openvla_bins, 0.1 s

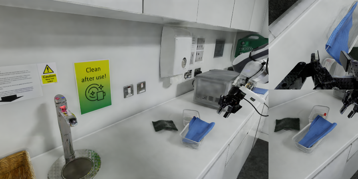R 496 139 837, -49 86 16, -87 -46 -17, 45. Camera 523, -1 -95 -30

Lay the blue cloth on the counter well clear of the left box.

128 128 129 128 128 128 129
